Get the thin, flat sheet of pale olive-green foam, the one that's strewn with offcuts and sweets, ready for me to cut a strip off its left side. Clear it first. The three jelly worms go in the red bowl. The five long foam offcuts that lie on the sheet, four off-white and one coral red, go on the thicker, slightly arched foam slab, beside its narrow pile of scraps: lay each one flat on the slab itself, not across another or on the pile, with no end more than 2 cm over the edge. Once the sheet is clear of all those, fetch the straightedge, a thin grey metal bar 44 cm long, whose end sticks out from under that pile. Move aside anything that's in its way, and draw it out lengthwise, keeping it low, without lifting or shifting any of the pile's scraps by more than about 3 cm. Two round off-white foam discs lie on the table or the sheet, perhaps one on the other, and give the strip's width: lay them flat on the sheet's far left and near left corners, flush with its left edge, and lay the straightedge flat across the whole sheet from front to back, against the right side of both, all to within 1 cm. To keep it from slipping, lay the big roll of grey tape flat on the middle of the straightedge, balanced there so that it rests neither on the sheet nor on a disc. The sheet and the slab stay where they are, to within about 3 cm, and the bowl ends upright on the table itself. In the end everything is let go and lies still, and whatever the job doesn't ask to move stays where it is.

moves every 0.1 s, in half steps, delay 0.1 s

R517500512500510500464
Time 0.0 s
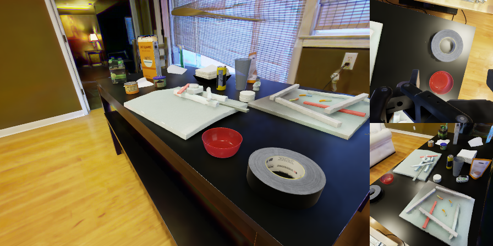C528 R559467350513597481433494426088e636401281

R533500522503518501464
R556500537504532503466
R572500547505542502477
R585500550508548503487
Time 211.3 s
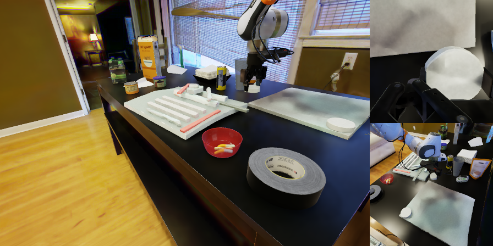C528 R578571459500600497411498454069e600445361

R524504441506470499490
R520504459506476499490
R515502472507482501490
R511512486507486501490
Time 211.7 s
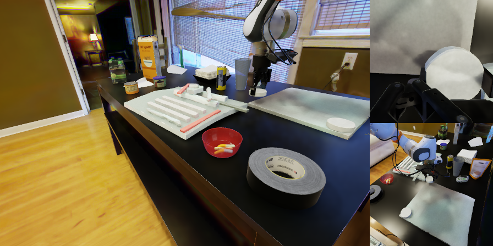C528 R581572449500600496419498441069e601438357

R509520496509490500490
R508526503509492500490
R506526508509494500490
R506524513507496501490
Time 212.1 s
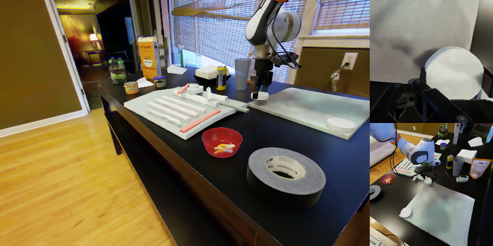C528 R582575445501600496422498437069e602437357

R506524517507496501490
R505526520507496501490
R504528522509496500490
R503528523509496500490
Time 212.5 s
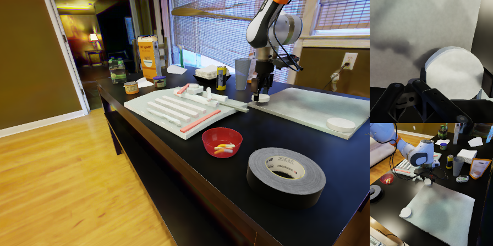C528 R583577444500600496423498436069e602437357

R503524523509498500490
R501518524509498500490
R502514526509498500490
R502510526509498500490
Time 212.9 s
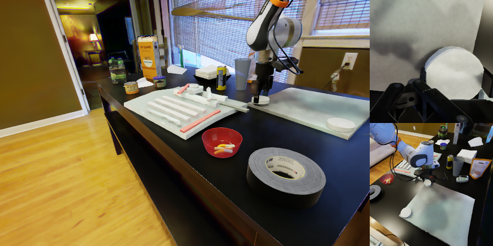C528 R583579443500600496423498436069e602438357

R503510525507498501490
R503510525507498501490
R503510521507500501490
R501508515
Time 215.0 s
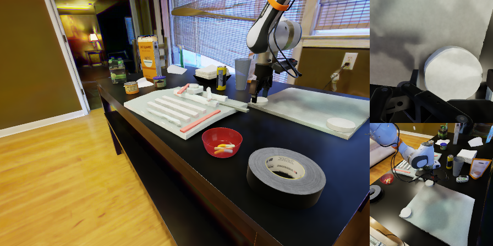C528 R583581447500600499424500435088e603440359

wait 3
R500480500
R500460500
R489418496503498501500
R479380488
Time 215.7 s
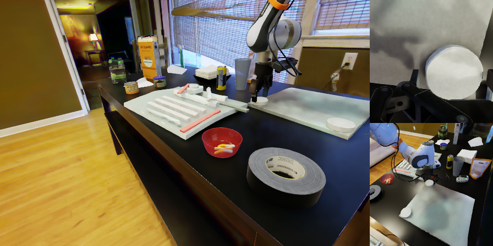C528 R583579447500600499423500436088e603439358

R445370474507498505460
R416378457509498509460
R403416443512498510462
R399450436510498511473
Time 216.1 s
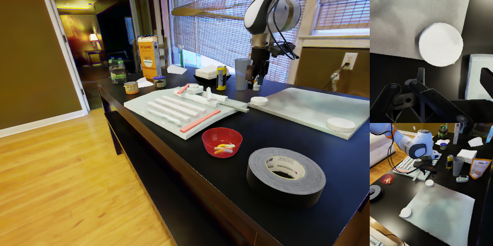C528 R577564449498600503424501435075e603432353

R406474441512498512483
R411490450513498513493
R416496457515498513500
R438494466512500512500
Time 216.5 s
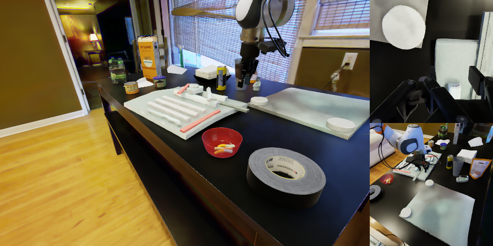C528 R560559442494600507425500433048e600427348

R445494469510500511500
R451494473510502511500
R454494474510502511500
R464494477509502509500
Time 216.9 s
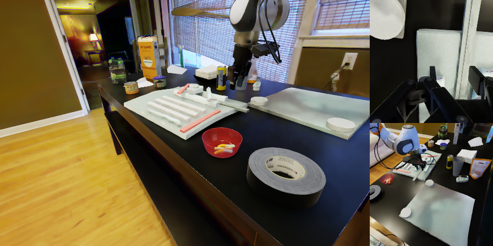C528 R551560439491599511426501433048e597427346

R470500479507502510500
R475502481506502508500
R479506484506502508500
R479508484506500508500
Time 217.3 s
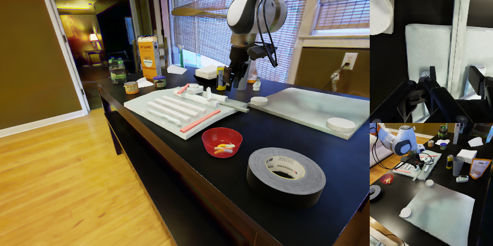C528 R547560438489599513426500433048e596427346

R478510486506500508500
R476512487508502507500
R477514489508502507500
R481512489505502506500
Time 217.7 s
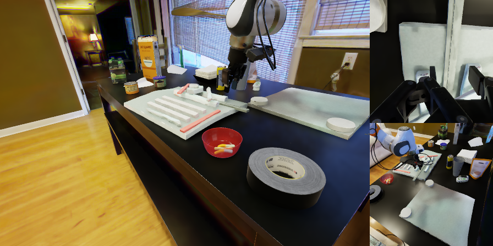C528 R545562436487598514426500432048e596427346

R487508491504502504500
R490504494504502504500
R492500497504502504500
R492500497504502504500
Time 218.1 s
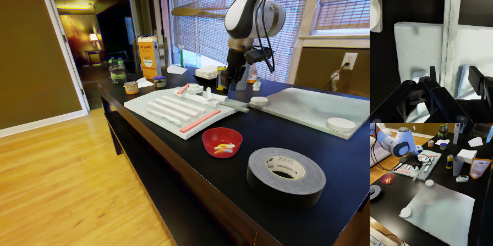C528 R544563436487598514426500432048e595428346

R492500497504502504500
R494502496504500504500
R497502495
R500500496
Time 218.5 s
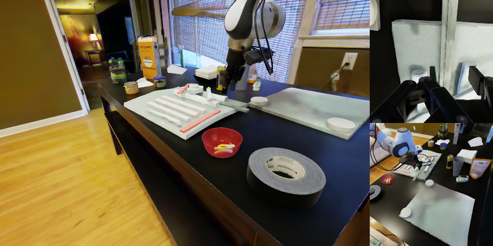C528 R543563436486598516425500434048e595428346

hold
hold
R500496500
R500496500
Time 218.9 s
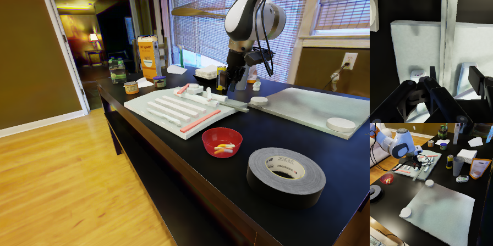C528 R543563435485598516425500433048e595428346

R500496500
R502496499
R502496499
R502496499
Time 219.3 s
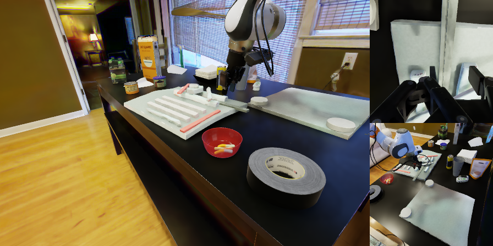C528 R543563435485598516426500433048e595428346

R502496499
hold
hold
hold
hold
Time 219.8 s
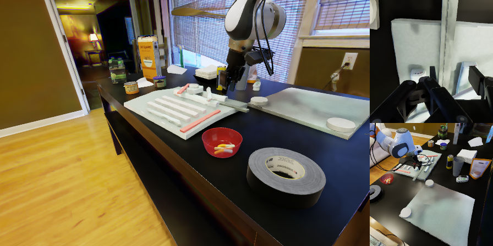C528 R543563436485597517426500433048e595428345

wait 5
R498520501
R499540503
R499556503
R497564508
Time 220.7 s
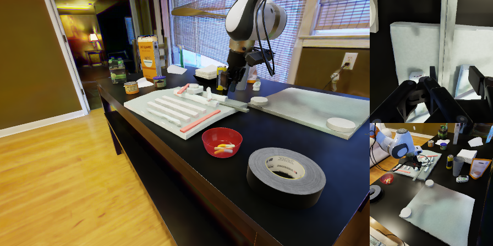C528 R543564434485598516426500433048e595428346

R496564511
R494556514
R491546518
R490538521
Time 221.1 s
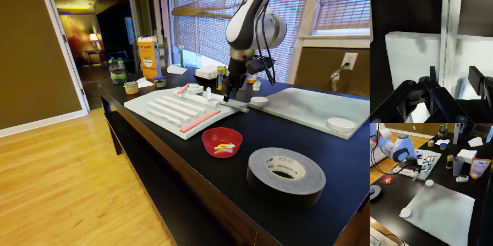C528 R544571433486598515426499433048e594431348

R488536521
R488534521
R490536521
R490534521
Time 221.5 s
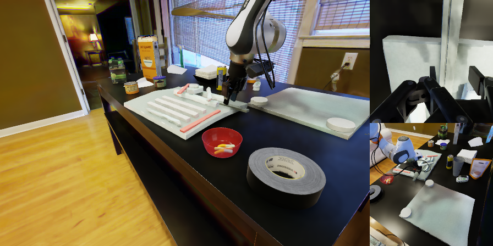C528 R544574433486598515426499432048e593433349

R490530521
R488524521
R488520521
R488518521
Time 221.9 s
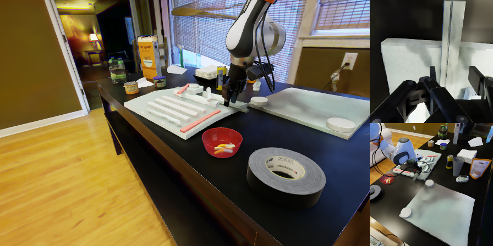C528 R545576433486598515426499433048e593434350

R488518521
R489518519
R493514512
R495508507
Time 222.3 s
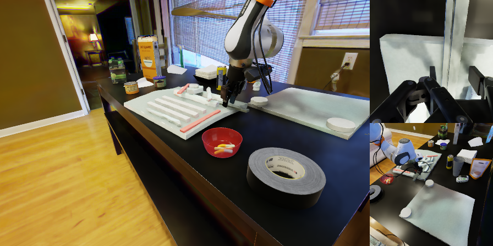C528 R543577435485598516426500433048e592436351

hold
hold
R502496499
R503496496
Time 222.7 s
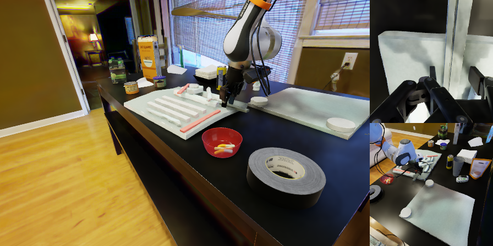C528 R543578436485597516426500433048e592437352

R503498496
R503498496
R503498496
R503498496
R503498496
R503498496
R503498496
R503498496
R503498496
R503498496
R503498496
R503498496
R503498496
R503496496
R501496497
R501496497500500500460
R502496499500500500460
R502496499500500500460
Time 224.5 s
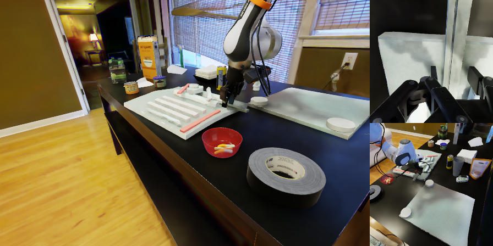C528 R543578435485598516426500433040e592437352

R502498499500500500465
R502498499500500500475
R500500500500500500477
R500500500500500500477
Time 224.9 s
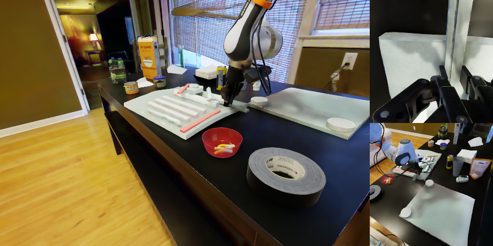C528 R543578435485598516426500433022e592436352

R500500500500500500477
R505494493496500497490
R510488488495500494490
R522486476492500493490
R531484467491500491490
R545486451490500489490
R554488438490500489490
